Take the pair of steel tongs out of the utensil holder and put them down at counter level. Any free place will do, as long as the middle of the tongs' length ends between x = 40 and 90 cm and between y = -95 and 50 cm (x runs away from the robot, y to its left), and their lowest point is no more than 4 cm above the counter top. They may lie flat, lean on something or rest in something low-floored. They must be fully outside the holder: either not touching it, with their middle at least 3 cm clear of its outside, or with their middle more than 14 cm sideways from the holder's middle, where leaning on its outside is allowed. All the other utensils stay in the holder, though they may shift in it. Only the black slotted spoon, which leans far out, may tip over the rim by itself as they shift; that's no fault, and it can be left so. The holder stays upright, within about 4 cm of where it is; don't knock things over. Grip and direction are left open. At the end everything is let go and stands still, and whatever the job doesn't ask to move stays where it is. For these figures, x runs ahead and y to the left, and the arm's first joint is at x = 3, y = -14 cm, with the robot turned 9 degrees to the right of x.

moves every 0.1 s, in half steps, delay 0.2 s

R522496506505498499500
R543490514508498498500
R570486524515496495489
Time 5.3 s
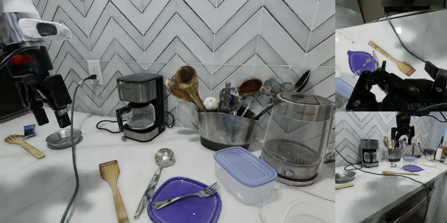C521 R442541343516599493415517550087e376468242

R590482529518494494489
R600478533518492494492
R603476535519490493494
R605474538520490494494
R603474542521490492495
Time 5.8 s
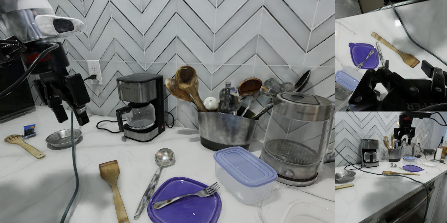C521 R455539347518598504415514550075e378467243

R578478533516492496500
R576480537516492496494
R578480541521490496494
R591478546525490494494
R574482536519492495500
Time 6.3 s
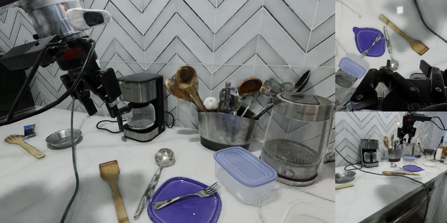C521 R470536352522596516413512548063e383466246

R577482535519492495495
R580482542522490495495
R593478547526490492500
R576484537520492494500
R578484541522492495500
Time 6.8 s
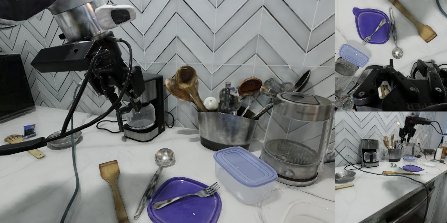C521 R484534357524592530412508546058e387466250

R580484546526490492500
R590480552529488492500
R574484540521490492500
R577486542522490490493
R582484550525490490493
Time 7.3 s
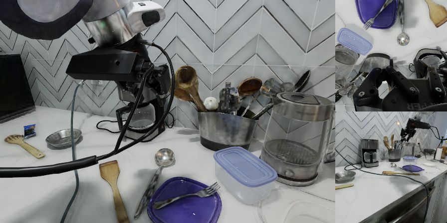C521 R497533363526586544410505544058e393466255

R592482556531488488495
R601484557533488488500
R607486558534488486500
R604486556531488484500
R603486558531488484500
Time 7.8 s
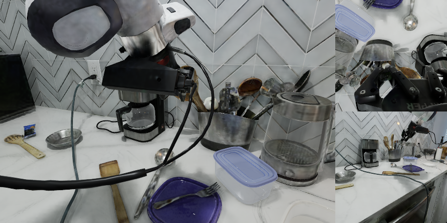C521 R511531370526575561408500539051e399468263

R604486561532490482500
R597486557531490484500
R599488556531490484500
R598488555533488485500
R592486553532486486500
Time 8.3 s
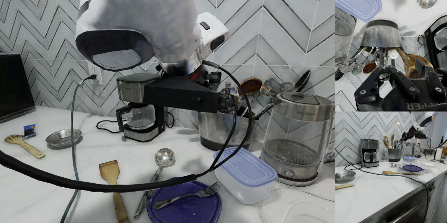C521 R526531378527559576406499535051e408472274

R582486550529488487500
R572486546526488488500
R561486542523490488500
R551486536519490488500
R542486530516492489500
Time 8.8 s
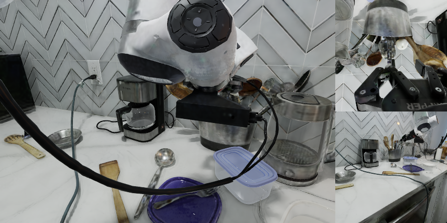C521 R538531385526544586404498530051e417477282

R534484525514494492500
R529484522514494492500
R527484521511494493500
R527484521511494493500
R528484519511494493500
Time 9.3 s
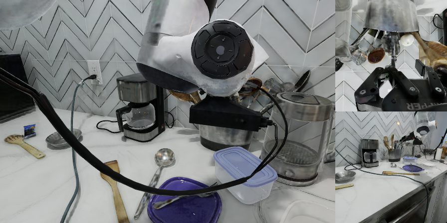C521 R543532388525537589404498528051e422481285

R525486517511494493500
R519486514509494494500
R514486511509496494500
R510486511506496494500
R508484510506496494500
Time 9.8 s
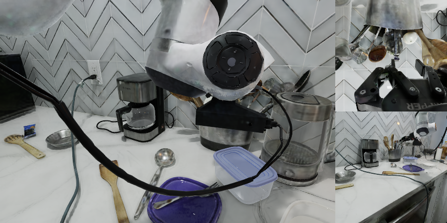C521 R546532389524534591404498526051e424483287

R506484509505496496500
R509488505505496496500
R507494504
R503500502
hold
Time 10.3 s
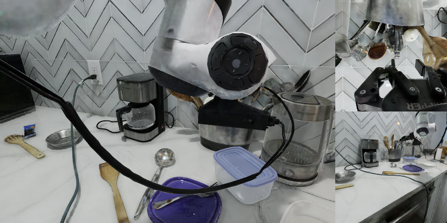C521 R547529390523531592403500525051e425484287

hold
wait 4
R506504513497504501500
R511510528496508502500
R522518553495512501500
R531526568493516503500
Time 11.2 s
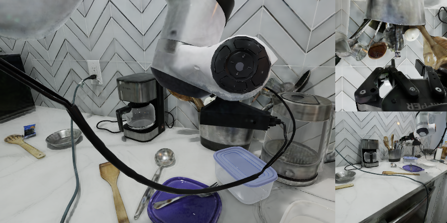C521 R547530391523531592403500524051e427485288

R532528566493516503500
R533526562493514503500
R532522552495512504500
R531516542496512502500
R528512536496510502500
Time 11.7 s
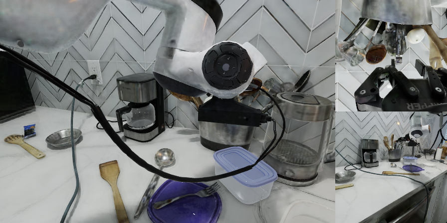C521 R550534402527533591404500528051e429490294

R523510531496510502500
R519506523496508502500
R518506520496508502500
R516506519496508500500
R516508519496508500500
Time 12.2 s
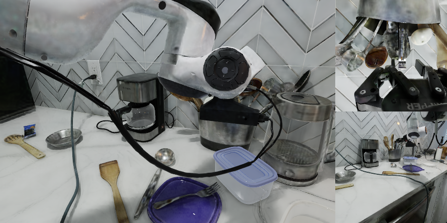C521 R552536407528533590404500530051e432495297

R515510521495508501500
R513508517496506502500
R512506512496506502460
R510504506495506501460
R508502502495506501460
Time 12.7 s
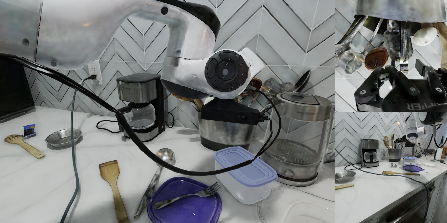C521 R553537410528533590405500530048e433498299

R508500502495506501461
R506502501496506500470
R502502504497504501479
R502504501498502499481
R500504500498502499481
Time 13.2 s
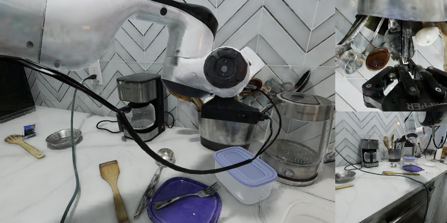C521 R554537410530534589405500532018e433499300

R501504498500500500481
hold
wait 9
R501480498
R501458498
R501428498
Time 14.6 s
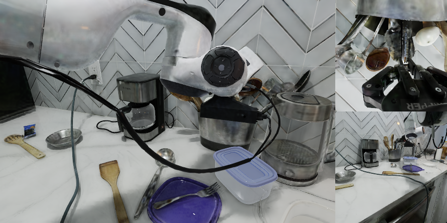C521 R554537410531534589405500533018e433499300

R500398500
R495378501
R488370504
R484366504
R482364503
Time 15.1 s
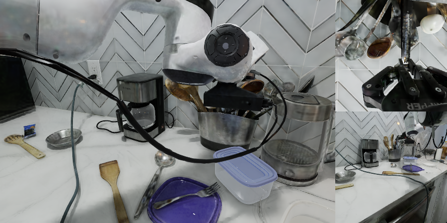C521 R557525410532535588406501534018e433498299

R481354500
R478348498
R477340495
R476336493
R479350492
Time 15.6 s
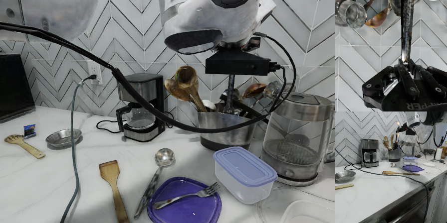C521 R556502409532534588406502534018e434497298

R482368491
R489412495
R493452500
R494480506
R494490506
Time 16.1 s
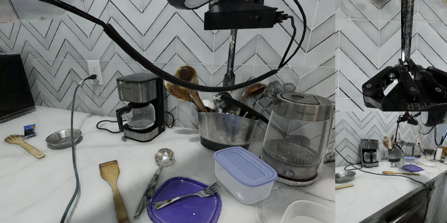C521 R554481407532533589406501533018e436498296

R492488505
R490482501
R491480499
R492486498
R497494498
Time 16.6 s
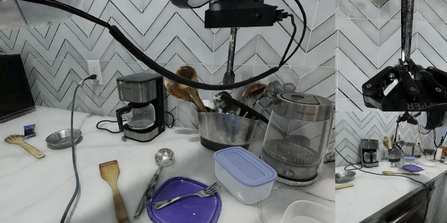C521 R554480408531534589405500533018e437500297

hold
R500504500
hold
hold
hold
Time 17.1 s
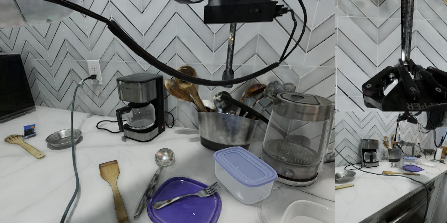C521 R554479408530534589405500532018e438500296

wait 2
R495502485496506507490
R491502473494510513490
R480504448490518524490
R468504429486522534490
R457506413483526539490
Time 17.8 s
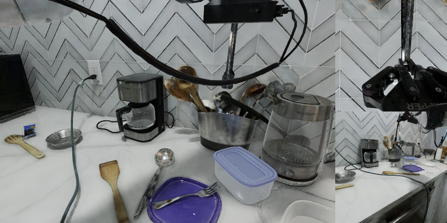C521 R555480406533538586407497537018e436498296

R449508403483526543490
R443516402484528546490
R440524407484528549490
R435534414484528549490
R432540423485528547490
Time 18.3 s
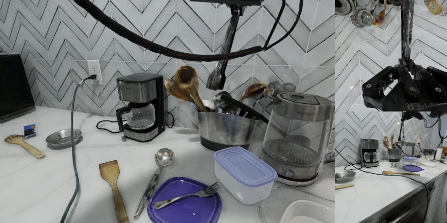C521 R550480391537556574418482555018e428488292

R427548432485528547490
R421552441488528547490
R415560451488528547490
R410566459486528546490
R406574473487524544490
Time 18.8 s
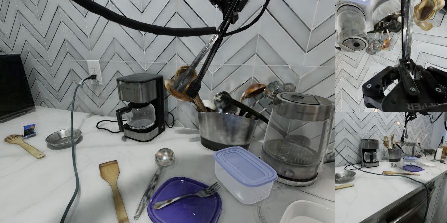C521 R540489378532575558441469574018e419481287

R406578485488522542490
R416570491491518534490
R417572498493516531490
R416572503493516531490
R410576506493516531490
